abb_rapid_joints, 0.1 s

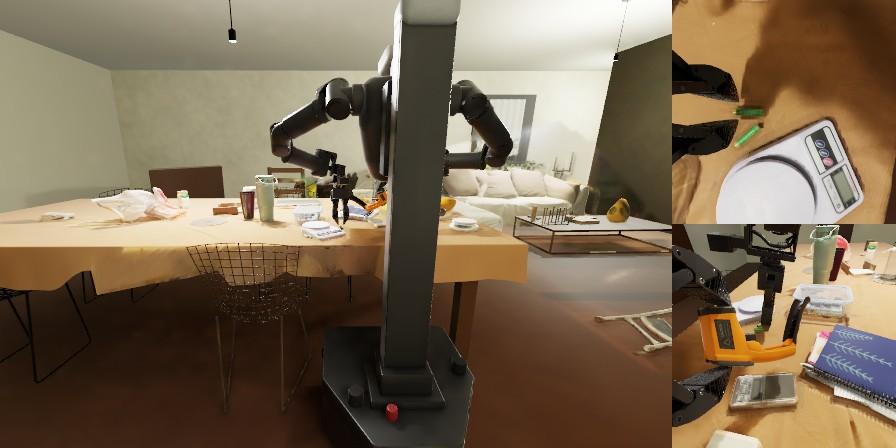R joints -36 -47 53 -105 -136 52 -33, 303 13 145, -9 77 -63, 11 -63 -77, 73. L joints -46 58 -73 -105 -30 -31 -76, 280 211 25, -20 -4 -98, -18 98 0, 22. Camera -1075 246 355, 97 -1 -24, -1 -100 0
T_ROB_R: MoveAbsJ [-35.7,-46.8,52.8,-105.0,-136.4,52.0,-32.8], vmax, fine, tool0;
T_ROB_R: g_MoveTo 73.4;
T_ROB_L: MoveAbsJ [-45.6,58.1,-73.3,-105.1,-29.6,-31.1,-76.1], vmax, fine, tool0;
T_ROB_L: g_MoveTo 22.1;

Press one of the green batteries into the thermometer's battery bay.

T_ROB_R: g_MoveTo 31.5;
T_ROB_L: MoveAbsJ [-45.3,57.9,-73.6,-104.5,-30.1,-31.3,-75.6], vmax, fine, tool0;
T_ROB_L: g_MoveTo 20.6;
